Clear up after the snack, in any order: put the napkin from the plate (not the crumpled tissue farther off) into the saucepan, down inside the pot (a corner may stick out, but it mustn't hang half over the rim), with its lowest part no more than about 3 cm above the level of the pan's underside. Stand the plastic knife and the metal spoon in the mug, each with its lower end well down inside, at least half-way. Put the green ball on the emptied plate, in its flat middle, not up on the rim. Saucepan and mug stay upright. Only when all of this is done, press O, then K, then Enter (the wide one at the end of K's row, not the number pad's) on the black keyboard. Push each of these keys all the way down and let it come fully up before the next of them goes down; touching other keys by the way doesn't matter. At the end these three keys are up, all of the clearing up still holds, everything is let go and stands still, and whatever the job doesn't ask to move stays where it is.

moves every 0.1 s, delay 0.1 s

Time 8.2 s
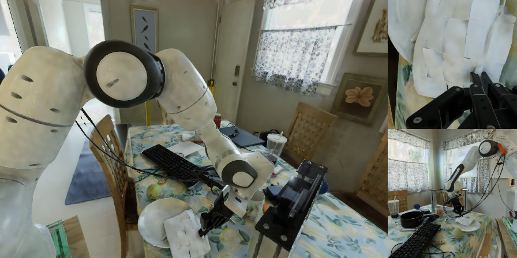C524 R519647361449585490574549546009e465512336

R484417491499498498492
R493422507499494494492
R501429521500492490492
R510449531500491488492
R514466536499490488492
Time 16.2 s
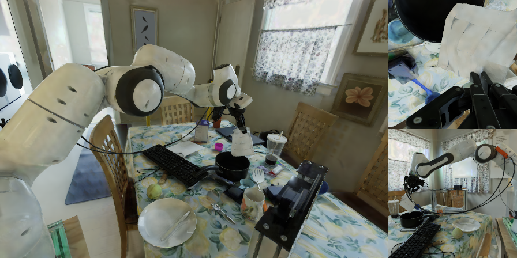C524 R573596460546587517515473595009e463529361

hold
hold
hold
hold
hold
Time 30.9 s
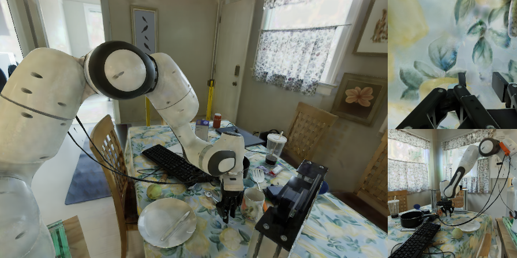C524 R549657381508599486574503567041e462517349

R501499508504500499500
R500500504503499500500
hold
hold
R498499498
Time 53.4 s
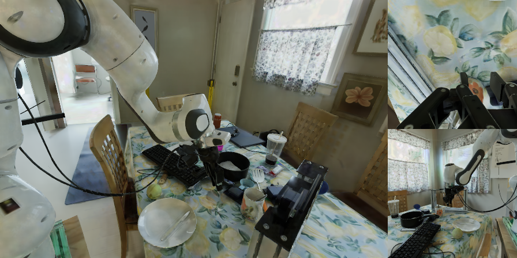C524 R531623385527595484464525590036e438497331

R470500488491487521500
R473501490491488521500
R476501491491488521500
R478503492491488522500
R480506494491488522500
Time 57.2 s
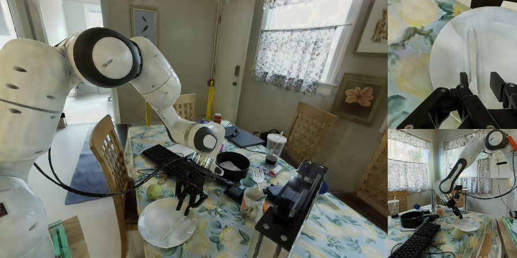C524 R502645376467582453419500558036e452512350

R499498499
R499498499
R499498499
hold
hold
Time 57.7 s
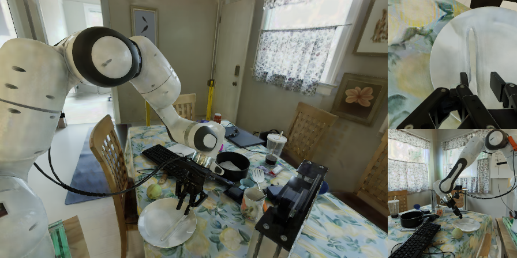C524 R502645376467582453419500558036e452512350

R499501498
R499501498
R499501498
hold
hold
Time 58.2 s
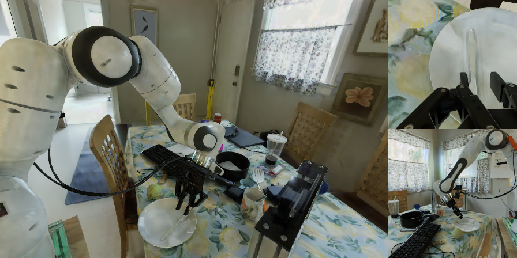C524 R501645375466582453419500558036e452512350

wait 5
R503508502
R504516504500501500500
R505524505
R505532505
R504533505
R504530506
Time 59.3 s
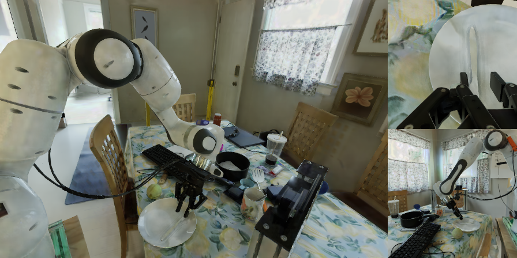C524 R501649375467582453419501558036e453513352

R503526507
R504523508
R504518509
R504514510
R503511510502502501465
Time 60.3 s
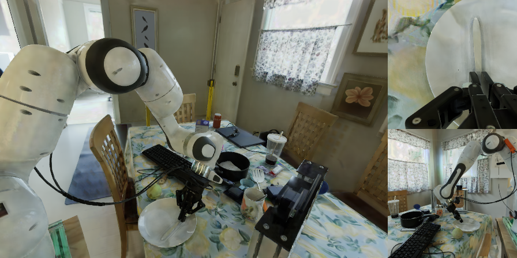C524 R502654375467582453419501559011e455516354

R502509505501501501490
R502509504500500501490
R502508504
R502508504
R502508504
R501508503
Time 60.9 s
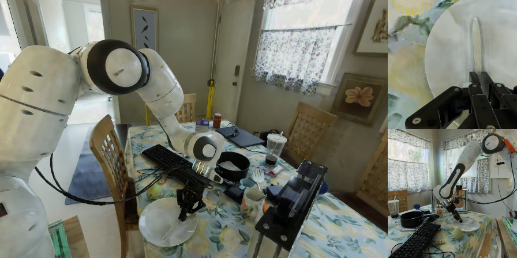C524 R502654376466582453419501559011e455515353

R499495501
R497482500
R502461501503503496490
R507440501505506492490
R513426501508509487490
R515421496509511483490
R514424492509512481490
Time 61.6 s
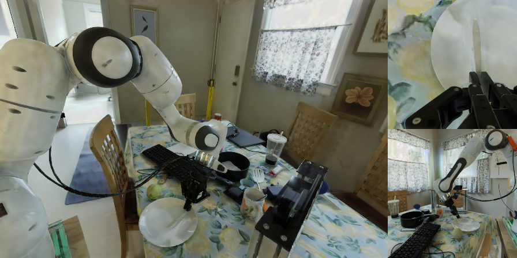C524 R508640381472588462425504566011e451509347

R514431490510512479490
R517442492510512478490
R519450493510512478490
R524459495510512478490
R528465496510511478490
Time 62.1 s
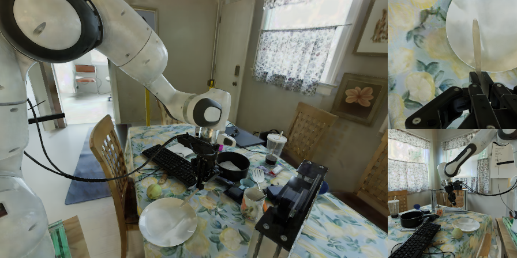C524 R519618382492597478440512579011e441498332

R533473498510511479490
R535479499509511479490
R526486497506508485490
R528491497506508485490
R532493498506508485490
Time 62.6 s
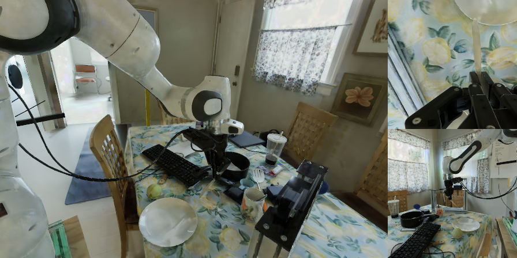C524 R533610386512599490456515588011e438496326

R530495497506507486490
R534498498506507486490
R538500500506508485490
R536502500505507486490
R539503501505507486490
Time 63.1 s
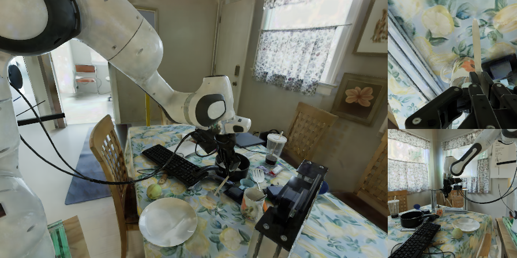C524 R547608388529596498469512594011e440497327

R542502503505508485490
R540500502504507486490
R543497504504508485490
R547495505505508484490
R543494505504507486490
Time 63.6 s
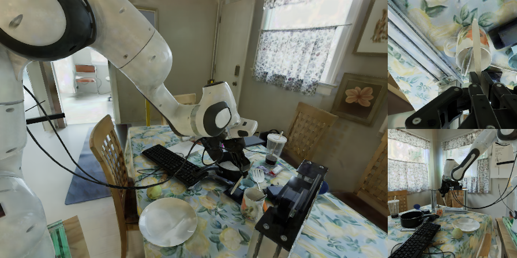C524 R561607390546589502482507598011e444499331

R539493505504507487490
R534491506503506488490
R530490506503505488490
R526491505502504490490
R522493504501503492490
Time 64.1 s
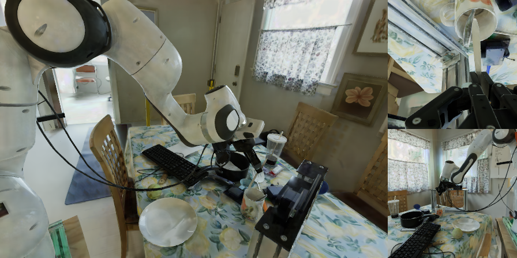C524 R573604392558581503492502600011e447502336

R516495502500502494490
R513499502499501495490
R511502501499500495490
R511504500499500495490
R511505500499500495490
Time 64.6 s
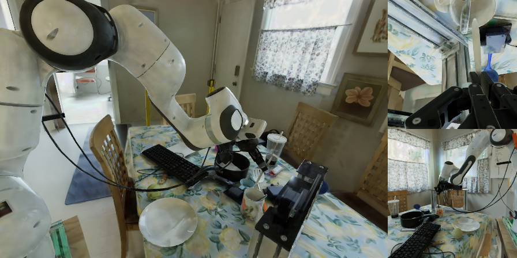C524 R577604393562578503495499600011e449504339

R511506500499501495490
R510505500498500496490
R507503500498500497490
R505500500498499497490
R504498499498499498490
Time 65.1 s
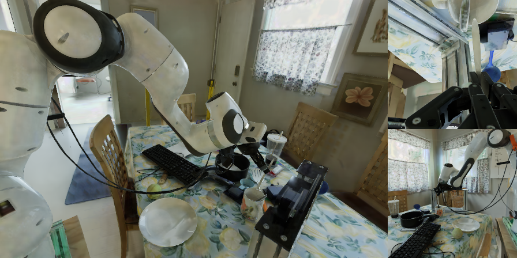C524 R580606394564577503498498600011e450506342

R503498498498498498490
R502498498497498498490
R501499498498499498490
hold
hold
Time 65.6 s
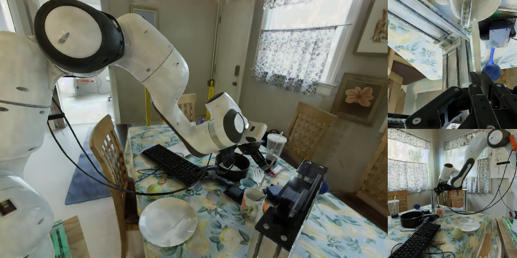C524 R580605393566575502496500600011e450506342

hold
hold
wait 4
R493505499
R487510497
R483519495
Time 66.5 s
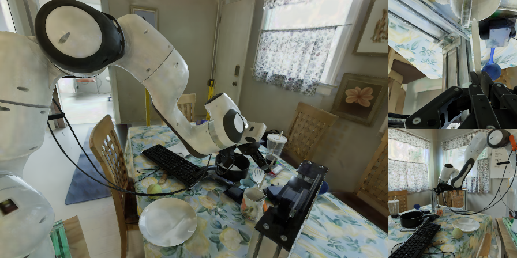C524 R580606393567575502496500600011e450506344

R480525494
R484534492
R490540491
R495543491
R498541492
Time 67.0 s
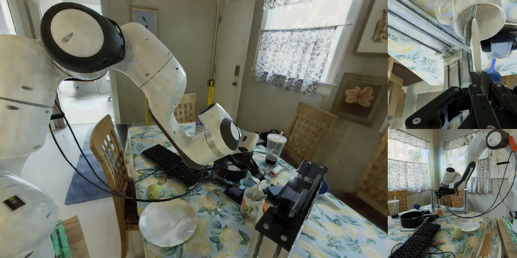C524 R576617391566575502496500600011e450509348

R499534494
R499528495
R499522496
R500517497
R501514497
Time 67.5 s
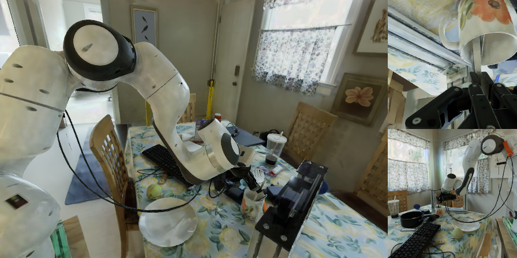C524 R575628389566575502496500600011e452515355

R501512498
R501510499
R502510499
R502510500
R502509500
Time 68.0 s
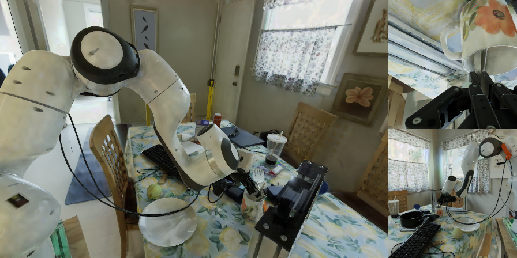C524 R575632389566575502496500600011e452517358

R503506500500500500518
R503503501500500500518
R503501501500500500517
R503500500500501500508
R502500500
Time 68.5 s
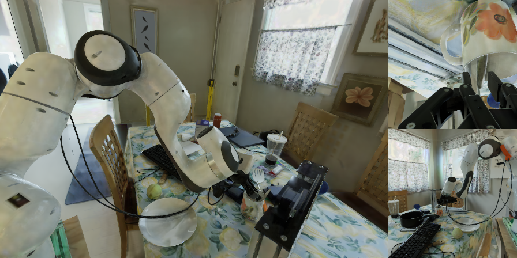C524 R575633389566575502496501600029e453519359

R502501500
R502501499
R501501499
R501501499
hold
hold
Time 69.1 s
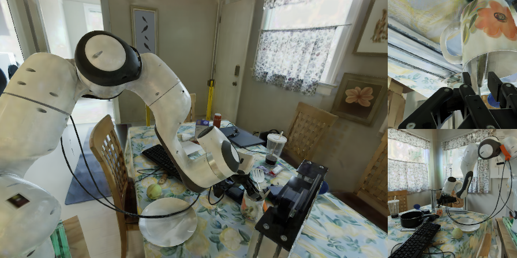C524 R576633389566575502496500600029e453519359

hold
hold
hold
hold
hold
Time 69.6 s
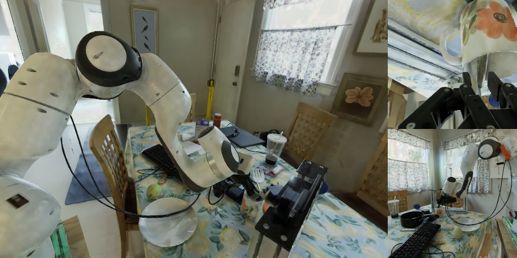C524 R576633389566575502497500600029e453518359

hold
R493488499
R487477499
R480456499
R473438498
R456438498501501504500
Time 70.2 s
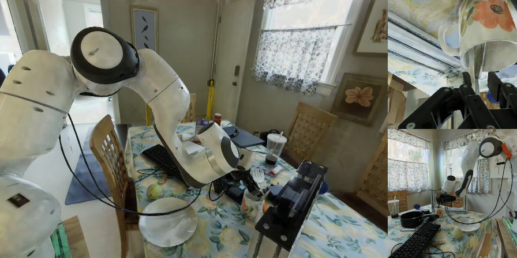C524 R576625391567574501497501600029e450514355

R441445499502503508500
R431469500503504511540
R428489501504505513540
R428505503504505514540
R444509501503504511540
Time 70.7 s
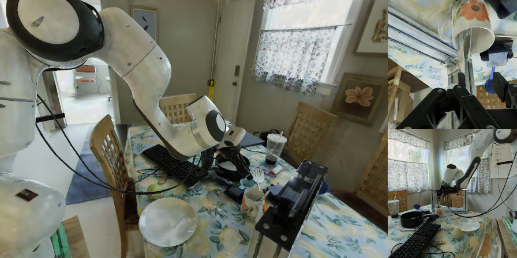C524 R559611393561579499503499600050e440501341

R447509502503504510538
R448507503503505510529
R443506504504507511520
R452504503504506509511
R450503504504506509500
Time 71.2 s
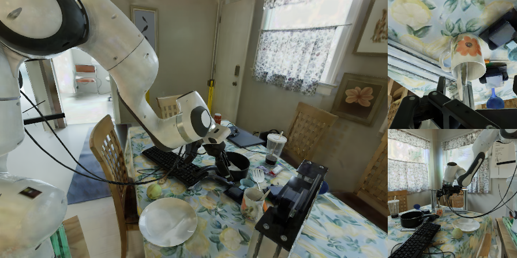C524 R543614396552586497507499600089e436497334

R449504503504507510500
R444504504505508511500
R453503503504507509500
R452503503504507508500
R450503503504508509500
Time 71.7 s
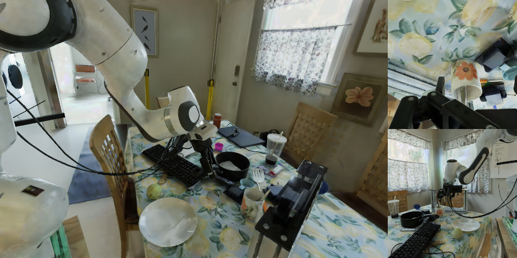C524 R529615399543590496513498599088e434495328

R444504504504509510500
R454503503504508508500
R453503503504508508500
R452505503504508509500
R446506504504509510500
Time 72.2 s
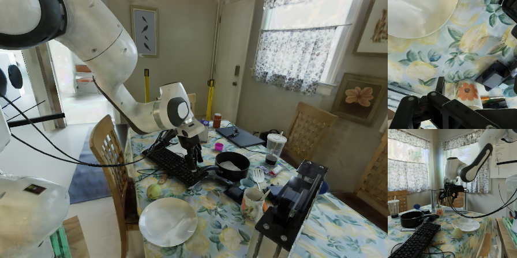C524 R512616402532595495521498598088e431494323

R456505502504508508500
R455506502504508508500
R453508502504509509500
R448509503504510510500
R457507502503508508500
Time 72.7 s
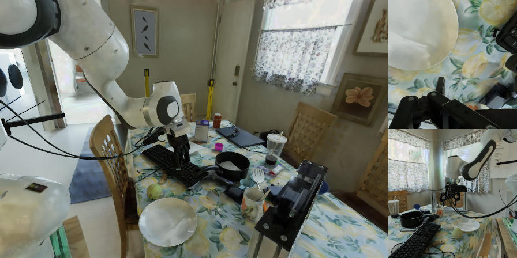C524 R499618405523597496527497596088e430493321

R457510502503509508500
R456513502503509509500
R452517502503510510500
R461514501502509508500
R463519501502509508500
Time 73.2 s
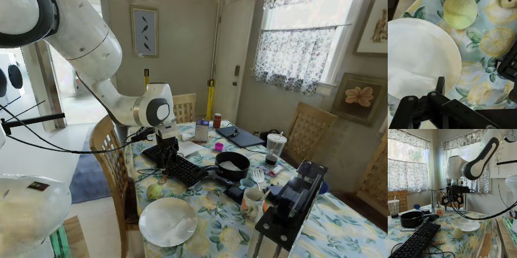C524 R484622408512599497533498594088e429493321

R466522501502509508500
R468525501502509507500
R473525502502508506500
R481521503502506503500
R488521502502505502500
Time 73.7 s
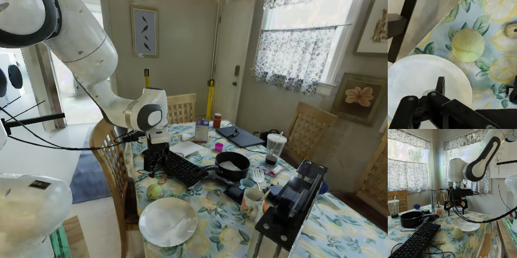C524 R472628408502600498539501592088e428493324

R493520502502504501500
R496520501502504500500
R497519501502503500500
R497517501502503500500
R497516501
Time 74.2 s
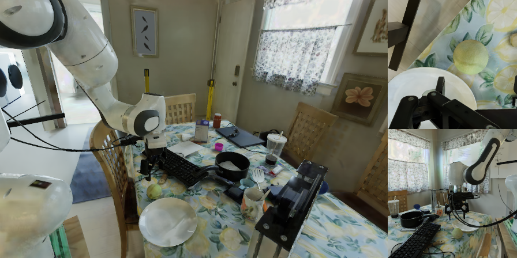C524 R470633409500600498541502591088e427494328

R498516500
R498515500
R499512500
R500509500
R501507500
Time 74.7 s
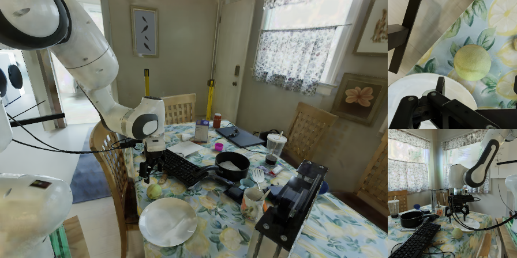C524 R469636409499600498542502591088e427495330

R501506499
R502506499
R501506499
R501504498
R501502499
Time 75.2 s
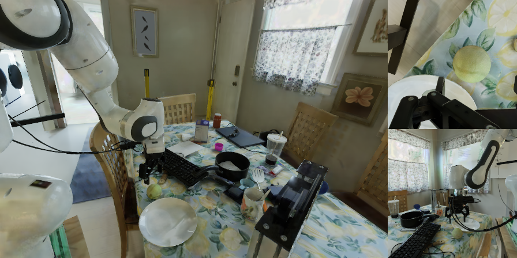C524 R469637409500600500542500591088e427495331

hold
hold
hold
hold
hold
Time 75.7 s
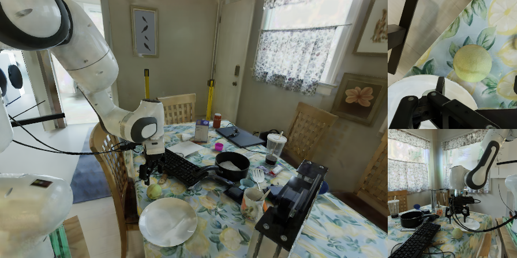C524 R469638409500600500543500590088e427495332

R500508501
R501518501
R501531501
R501541501
R501545502
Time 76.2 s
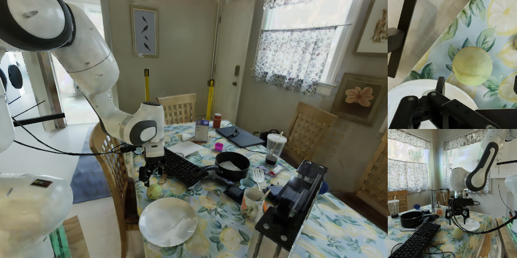C524 R469643410500600501546499589088e426497336

R502545502498497500500
R504537502498497500500
R505528503499497500500
R506520505
R504516506
